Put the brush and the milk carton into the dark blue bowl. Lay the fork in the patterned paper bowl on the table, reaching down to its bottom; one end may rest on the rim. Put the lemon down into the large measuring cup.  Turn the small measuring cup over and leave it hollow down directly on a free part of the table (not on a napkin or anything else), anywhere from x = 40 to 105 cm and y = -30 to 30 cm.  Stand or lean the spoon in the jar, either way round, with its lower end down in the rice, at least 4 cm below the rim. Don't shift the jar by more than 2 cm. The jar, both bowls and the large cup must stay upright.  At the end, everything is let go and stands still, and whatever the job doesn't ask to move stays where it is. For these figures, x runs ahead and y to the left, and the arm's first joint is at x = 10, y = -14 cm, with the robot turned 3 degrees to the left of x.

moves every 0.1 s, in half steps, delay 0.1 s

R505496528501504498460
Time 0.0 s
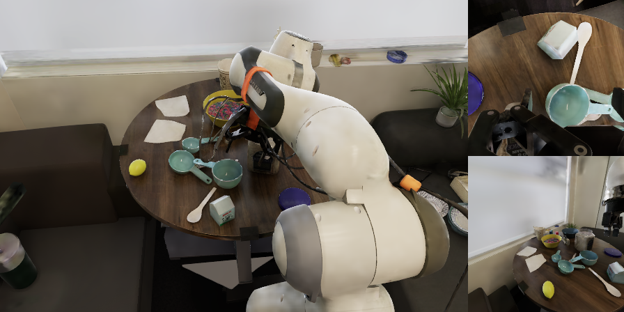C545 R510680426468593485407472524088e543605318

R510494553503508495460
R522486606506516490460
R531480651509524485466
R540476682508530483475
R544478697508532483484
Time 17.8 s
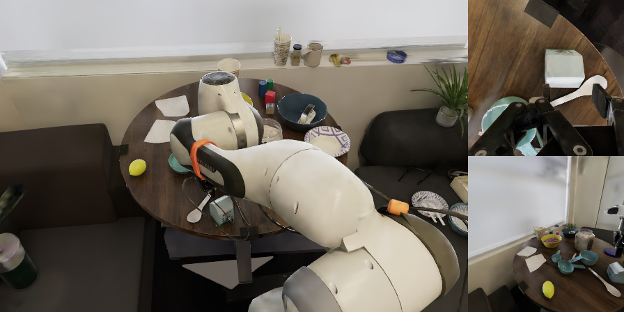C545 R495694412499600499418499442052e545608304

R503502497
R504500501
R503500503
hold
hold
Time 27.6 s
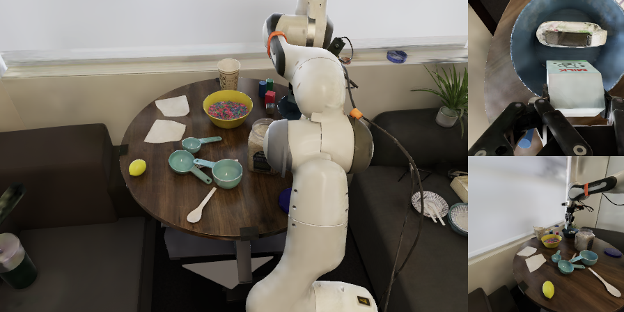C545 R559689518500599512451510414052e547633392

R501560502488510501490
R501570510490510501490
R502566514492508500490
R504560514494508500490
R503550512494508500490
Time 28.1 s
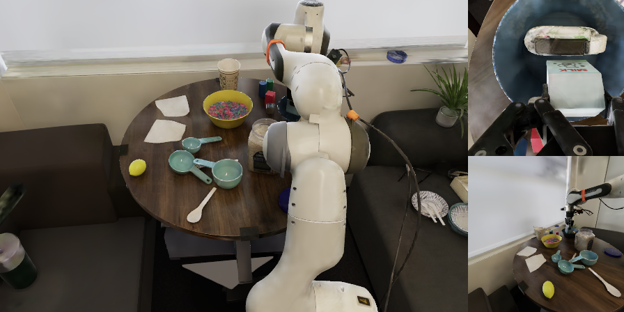C545 R559701517500600504449504414052e547637395

R503542512496508499490
R503526512498506501490
R503522512
R505518511
R505518511500506500490
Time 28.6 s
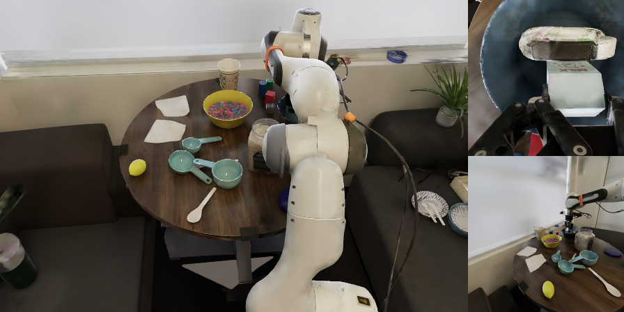C545 R559708517500600501448501415052e547641397

R505520511
R505524511498506501490
R505524511
R505518511
R503510512
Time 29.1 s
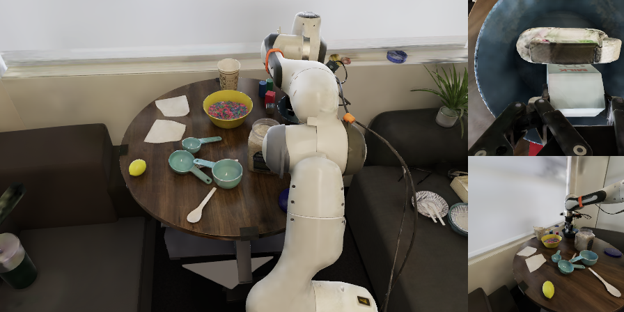C545 R559711517500600499448499415052e547642398

R503504512
R503502512
R503502510
R503504510
R504504507
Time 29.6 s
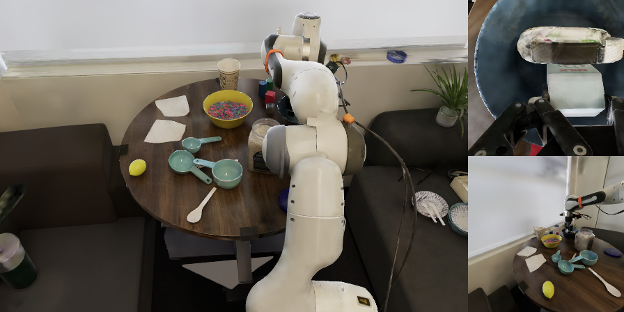C545 R559711517499600499447499415052e547643398

R503504505
R503502503
hold
hold
hold
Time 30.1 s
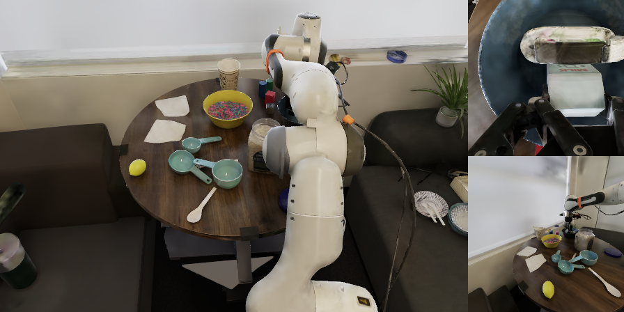C545 R559712518499600500446500416052e547644399

hold
hold
R499500498500498500515
R499500498500498500515
R499500498500498500515
R499500498500498500510
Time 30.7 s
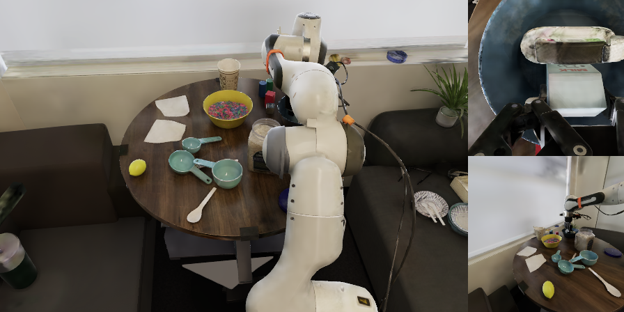C545 R559712518499600500446500416062e547644399

hold
hold
hold
hold
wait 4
R500474500504500499500
